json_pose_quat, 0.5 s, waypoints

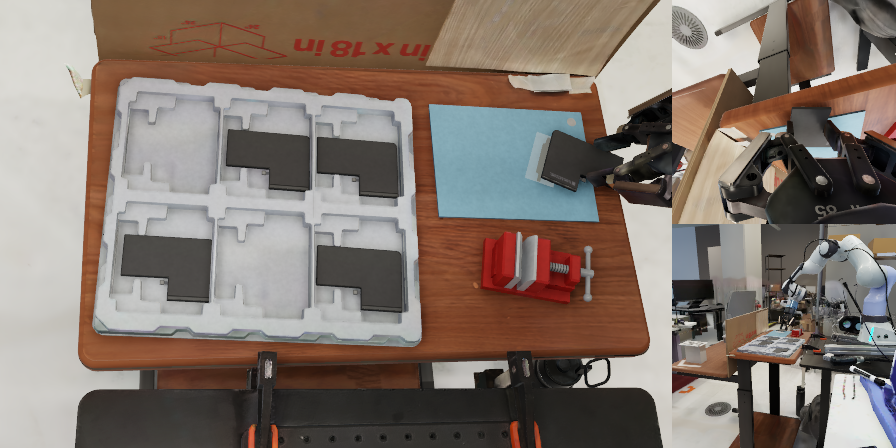R 571 -288 20, 21 49 -84, -92 38 0, 43. Camera 148 200 851, 38 -19 -91, -9 -98 16
{"arm": {"position": [0.571, -0.288, 0.020], "rotation": [0.232, -0.535, 0.798, 0.154], "gripper": 0.043}}

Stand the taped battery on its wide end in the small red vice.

{"arm": {"position": [0.535, -0.248, 0.120], "rotation": [-0.004, -0.580, 0.814, -0.023], "gripper": 0.004}}
